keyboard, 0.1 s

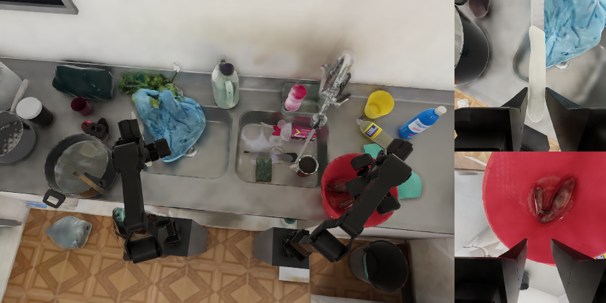R 466 894 178, 29 96 -8, -27 16 95, 31. L -299 926 303, -13 95 28, 93 2 37, 19. Camera 1240, -1 94 33, 100 1 0

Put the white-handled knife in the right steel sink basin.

L> d26 f5 w5 e8 x19
